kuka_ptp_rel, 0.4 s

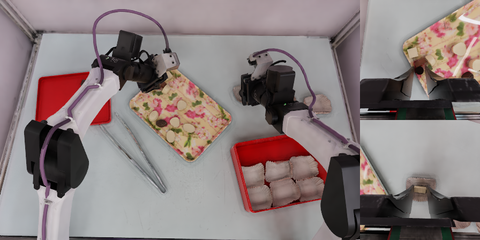R joints 8 121 75 5 -7 -7, 522 -217 33, 73 22 -65, 30 -96 0, 35. L joints -16 144 123 -38 27 47, 547 88 35, 31 -57 -76, -93 -36 -11, 30. Camera 161 0 750, 33 1 -94, 2 -100 0

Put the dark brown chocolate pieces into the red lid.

R: PTP_REL {A1 -0.17, A2 -1.74, A3 0.79, A4 -2.44, A5 -0.14, A6 -0.12}
R: GRIP(49.4)
L: PTP_REL {A1 0.16, A2 -0.97, A3 1.16, A4 -2.08, A5 0.01, A6 0.22}
L: GRIP(17.3)
